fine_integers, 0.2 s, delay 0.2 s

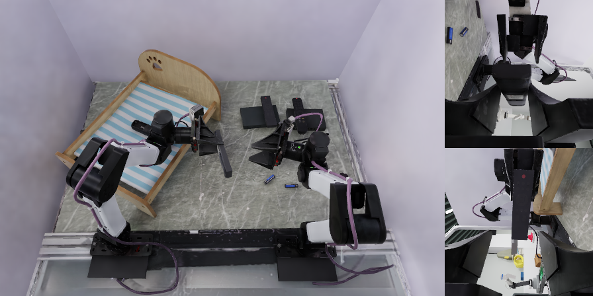R 248 -124 223, 27 96 0, -1 0 -100, 75. L 275 -13 213, 2 -100 -2, 4 -2 100, 41. Camera -168 -15 958, 50 -1 -86, 1 -100 2
24794,-12424,22347,-15616,2226,-2106,7535,27542,-1273,21308,15916,485,-201,4113

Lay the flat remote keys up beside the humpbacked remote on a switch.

22567,-10795,21394,-15608,2209,-2271,7558,27899,-843,21469,15680,-110,26,0
